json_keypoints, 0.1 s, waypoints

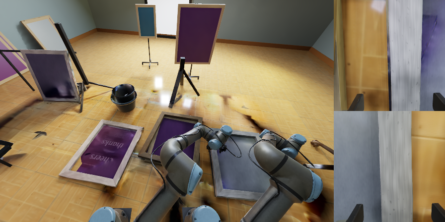R 406 -939 97, -1 1 -100, -12 -99 0, 87. L 476 -470 108, 1 0 -100, -14 -99 0, 88. Camera -59 -42 1145, 70 -2 -71, -1 -100 2
{"right": {"points": [407.3, -939.6, 217.1, 412.7, -885.7, 97.4, 400.2, -992.2, 96.9]}, "left": {"points": [475.2, -470.1, 227.6, 468.5, -523.7, 107.7, 483.4, -417.2, 107.5]}}

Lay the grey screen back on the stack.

{"right": {"points": [406.4, -940.5, 217.0, 411.6, -886.3, 97.3, 399.2, -993.2, 96.8]}, "left": {"points": [459.2, -482.5, 224.7, 452.3, -535.6, 104.7, 466.9, -429.5, 104.7]}}
